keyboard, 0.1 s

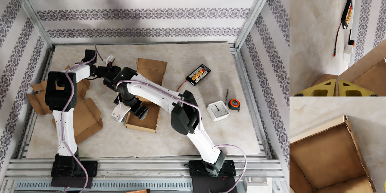R -73 841 413, 3 100 -3, -82 4 58, 92. L -125 862 633, 95 30 8, 30 -95 4, 0. Camera 966, -1 87 50, 100 2 0

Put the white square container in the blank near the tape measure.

R> d8 r1 e4
